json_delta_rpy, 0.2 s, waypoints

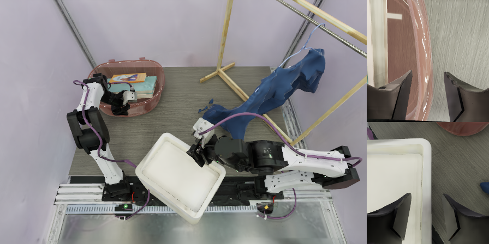R 95 -2 315, 53 74 -41, 82 -57 2, 49. L 395 322 103, 17 -56 -81, -99 -10 -14, 45. Camera -171 22 956, 49 1 -87, -1 -100 -2

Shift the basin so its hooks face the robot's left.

{"right": {"position": {"x": 0.0, "y": 0.2, "z": 0.1}, "grip": 0.56}, "left": {"position": {"x": 3.6, "y": 2.8, "z": -1.3}, "rotation": {"roll": 0.3, "pitch": -1.0, "yaw": -0.3}, "grip": 0.51}}
